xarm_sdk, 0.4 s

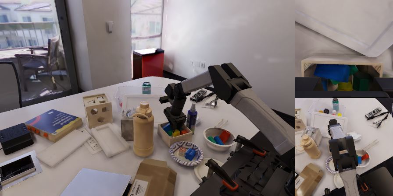R 510 -116 50, 25 -6 -97, -25 -97 0, 26. Camera 35 516 625, 66 -60 -45, -66 -75 2
arm.set_servo_cartesian([509.8, -115.6, 49.6, -179.8, -15.1, -14.7])
arm.set_gripper_position(299)

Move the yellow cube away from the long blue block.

arm.set_servo_cartesian([501.9, -111.0, 96.1, -179.7, -16.6, -14.4])
arm.set_gripper_position(230)
